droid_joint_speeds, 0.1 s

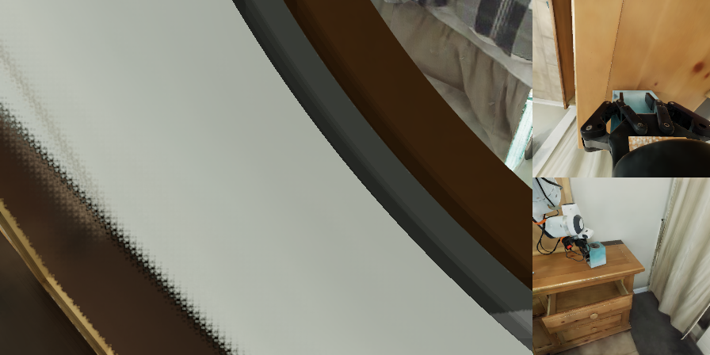R joints -28 21 59 -125 -36 139 63, 512 283 54, 17 1 -99, 13 99 4, 52. Camera 92 817 752, 30 -58 -76, -89 -45 0

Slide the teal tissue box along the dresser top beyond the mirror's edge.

[0.05, 0.11, -0.06, 0.13, -0.04, -0.05, -0.02, 0.40]
